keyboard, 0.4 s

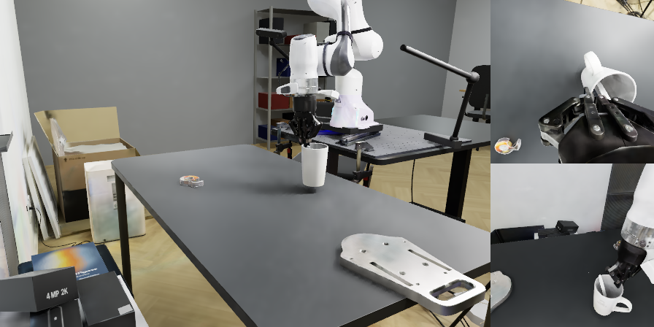R 199 274 1248, 7 100 -3, 62 -7 -78, 6. Camera 417, 0 26 97, 100 0 0

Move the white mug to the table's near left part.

> d29 f2 s29 e8 x6
